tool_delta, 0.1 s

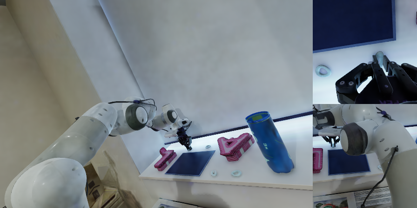R 51 408 1017, 2 100 -3, -57 3 82, 18. Camera 421, -1 2 100, 89 45 0

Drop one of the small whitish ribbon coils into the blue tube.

R501498487500500500482
